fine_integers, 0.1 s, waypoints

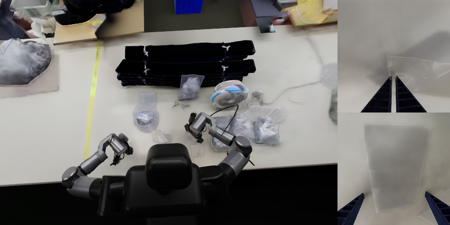R 326 -215 12, 1 0 -100, -78 -62 0, 102. L 253 264 17, 0 0 -100, 52 85 0, 8. Camera 20 -28 1292, 37 -2 -93, -6 -100 -1
32570,-21469,1231,28270,-13702,91,10243,25343,26370,1660,8536,30218,34,831

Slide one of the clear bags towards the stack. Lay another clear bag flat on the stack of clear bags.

32566,-21460,1150,28330,-13709,100,10296,25361,26425,1588,8508,30259,43,0
